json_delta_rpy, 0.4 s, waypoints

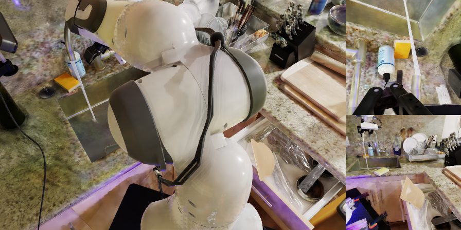R 433 494 440, 4 58 -82, -98 19 8, 66. Camera -158 12 1023, 58 19 -79, 31 -95 0

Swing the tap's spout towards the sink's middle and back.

{"arm": {"position": {"x": 18.3, "y": 85.4, "z": -45.2}, "rotation": {"roll": 11.8, "pitch": -6.6, "yaw": 8.1}, "grip": 0.72}}
